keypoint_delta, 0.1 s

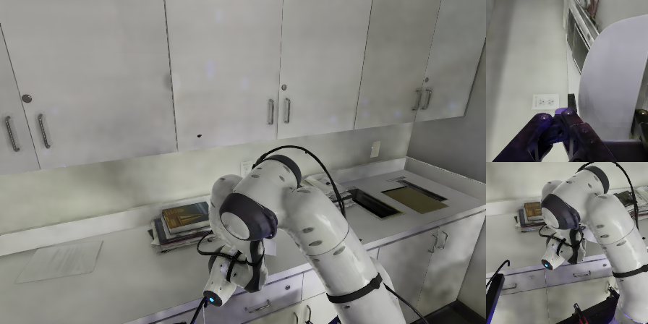R 41 720 972, 40 5 92, -1 100 -5, 46. Camera 837, 0 36 93, 100 0 0

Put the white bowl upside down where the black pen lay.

R500466503503532513484582469
